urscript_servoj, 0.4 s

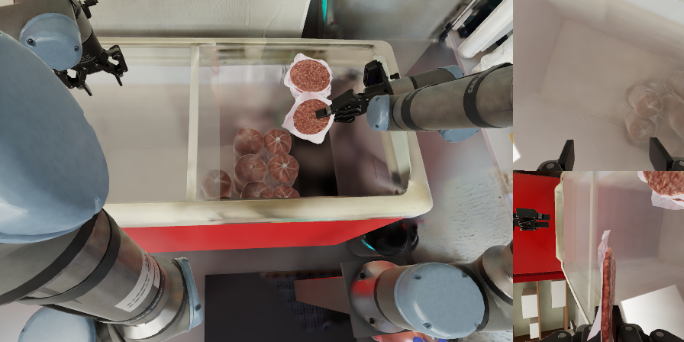R joints -94 -116 -127 -44 159 -19, 441 -211 69, -4 94 -34, 2 -34 -94, 12. L joints -74 -103 -111 -57 91 -5, 536 321 87, -1 1 -100, 35 -94 -2, 70. Camera 56 41 722, 35 -10 -93, -10 -99 7
servoj([-1.6349, -2.0262, -2.2133, -0.7693, 2.7779, -0.3252]) # right
rq_move(221) # right
servoj([-1.2919, -1.7938, -1.9310, -0.9940, 1.5870, -0.0795]) # left
rq_move(50) # left

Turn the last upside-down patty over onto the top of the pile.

servoj([-1.6535, -2.0126, -2.2432, -0.7581, 2.7734, -0.3287]) # right
